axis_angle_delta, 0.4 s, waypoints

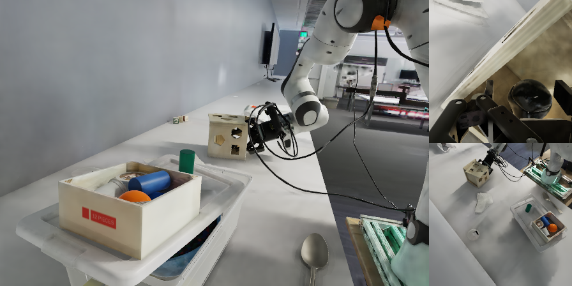R 526 -363 55, 90 23 -38, 43 -65 62, 72. Camera 354 611 341, 24 -93 -29, -96 -27 7

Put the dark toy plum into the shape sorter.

position: -3.2 -1.0 1.3; rotation: 0.84 0.24 0.49 0.3; gripper: 7.2
